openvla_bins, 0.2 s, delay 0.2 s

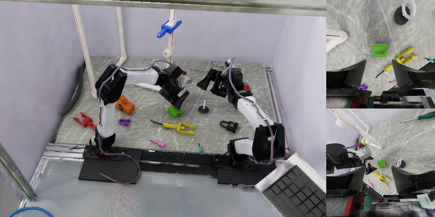R 203 -103 1367, -46 -36 81, 79 24 56, 87. L 52 -31 1481, 40 36 85, 62 58 -53, 84. Camera 1165, -1 -68 -74

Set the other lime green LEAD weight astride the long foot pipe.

128 128 128 128 128 128 255 131 133 135 128 128 128 245
